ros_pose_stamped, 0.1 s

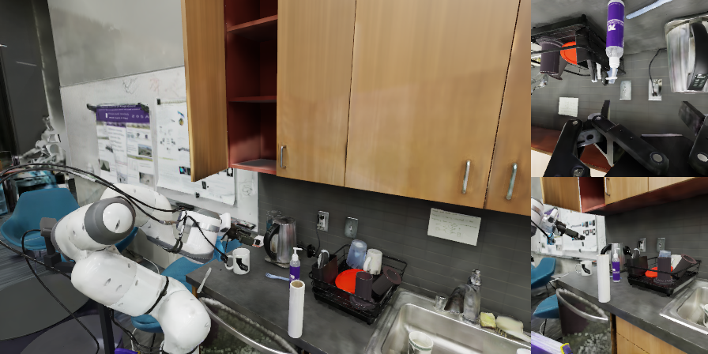R 466 -73 275, 62 -65 -43, 72 70 -2, 89. Camera -590 -442 794, 93 29 -22, 29 -96 0
pose: {position: {x: 0.4656, y: -0.0732, z: 0.2751}, orientation: {x: 0.323, y: 0.780, z: -0.217, w: 0.490}}
gripper: {position: 0.0886}

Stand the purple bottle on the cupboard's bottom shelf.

pose: {position: {x: 0.4943, y: -0.1258, z: 0.2037}, orientation: {x: 0.367, y: 0.769, z: -0.228, w: 0.471}}
gripper: {position: 0.0885}
